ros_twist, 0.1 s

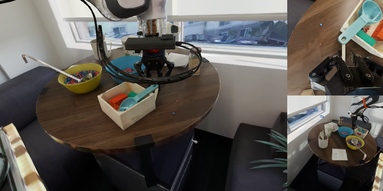R 558 -252 37, -17 -11 -98, -53 85 0, 31. Camera 227 -583 354, 51 62 -60, 71 -70 -11

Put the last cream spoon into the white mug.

twist: {linear: {x: 0.000, y: -0.001, z: -0.016}, angular: {x: 0.00, y: 0.00, z: 0.00}}
gripper: {position: 0.031}
